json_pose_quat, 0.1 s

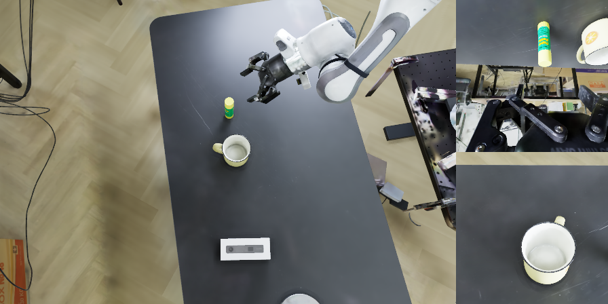R 729 -193 186, 76 4 -65, -5 100 -1, 84. Camera 857 301 1174, -4 -29 -96, -99 16 -1
{"arm": {"position": [0.729, -0.193, 0.186], "rotation": [0.416, -0.026, 0.909, 0.007], "gripper": 0.084}}

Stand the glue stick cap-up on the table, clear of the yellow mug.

{"arm": {"position": [0.731, -0.191, 0.190], "rotation": [0.419, -0.027, 0.908, 0.013]}}
